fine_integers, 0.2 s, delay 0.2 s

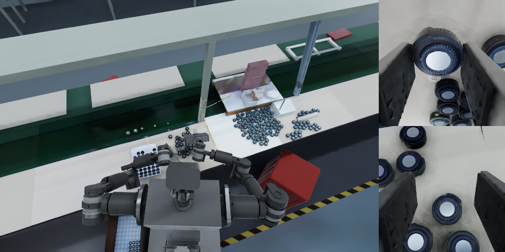R 532 -49 59, 64 11 -76, 17 -99 0, 37. L 337 65 42, 14 -20 -97, 81 59 0, 29. Camera -134 -15 1278, 52 0 -86, 2 -100 1
53190,-4867,5871,-28841,-2470,-10596,3732,33743,6499,4237,13247,25992,-1647,2917

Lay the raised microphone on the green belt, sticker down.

53171,-4861,5864,-28844,-2471,-10587,3674,37075,13262,10631,10982,26911,-1339,1782
